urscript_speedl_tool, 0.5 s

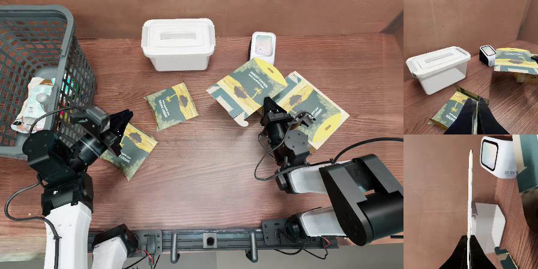R 200 642 331, -17 8 98, 1 100 -8, 2. L -179 526 232, 60 14 79, 80 -1 -61, 0. Camera 792, 0 94 33, 100 0 0

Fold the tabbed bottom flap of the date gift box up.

speedl(in_tool([-0.045, -0.026, 0.047, 0.02, -0.71, -0.02]), a=5) # right
rq_move(255) # right
speedl(in_tool([0.000, 0.000, 0.000, 0.00, 0.00, 0.00]), a=5) # left
rq_move(255) # left
